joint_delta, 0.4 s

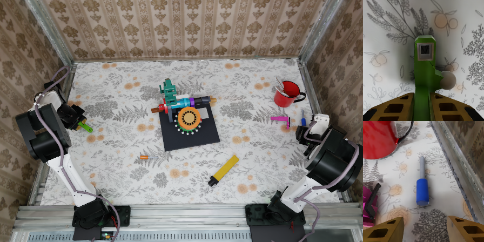R joints -42 96 26 32 -24 -16, 324 -491 38, 81 -16 -57, -20 -98 -1, 39. L joints 22 117 82 -49 8 -29, 372 449 25, 14 -8 -99, 79 -59 16, 12. Camera -161 0 965, 50 2 -87, 0 -100 -2

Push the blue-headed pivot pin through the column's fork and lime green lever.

R500500500500500500499 L500502508493500500488
